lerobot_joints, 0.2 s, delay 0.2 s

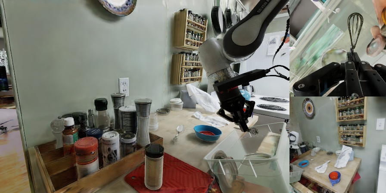R joints 27 -14 12 -160 22 121 72, 167 208 106, -48 -1 -88, 68 63 -38, 6. Camera 54 784 307, 73 -65 -19, -66 -75 1
{"j1.pos": 26.7, "j2.pos": -13.8, "j3.pos": 11.8, "j4.pos": -159.8, "j5.pos": 22.2, "j6.pos": 120.9, "j7.pos": 71.9, "grip.pos": 6}

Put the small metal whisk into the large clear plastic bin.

{"j1.pos": 28.2, "j2.pos": -5.6, "j3.pos": 15.3, "j4.pos": -164.5, "j5.pos": 27.9, "j6.pos": 133.9, "j7.pos": 69.4, "grip.pos": 0}
